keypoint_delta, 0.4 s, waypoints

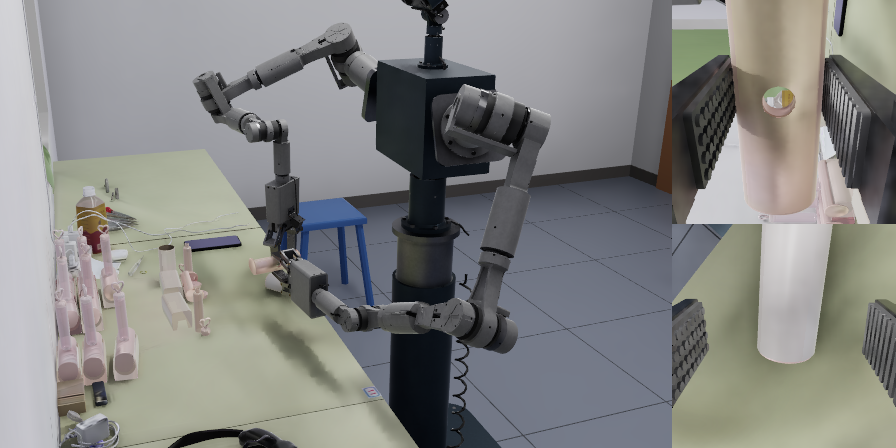R -130 748 1814, 0 100 1, -47 1 -88, 64. L -132 706 1663, -49 0 87, 0 100 0, 35. Base. Camera 846, 0 34 94, 100 0 0

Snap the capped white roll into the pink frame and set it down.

R500521504510500500493499499 L500500500500490500500510500 B500500500
